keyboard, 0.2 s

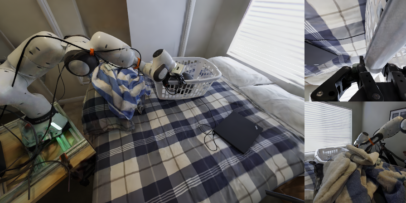R 255 489 719, 65 72 22, -10 -21 97, 31. Camera 732, 1 69 72, 100 -1 0

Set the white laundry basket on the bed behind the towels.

> d3 f1 w12 i1 q2 l1 x31
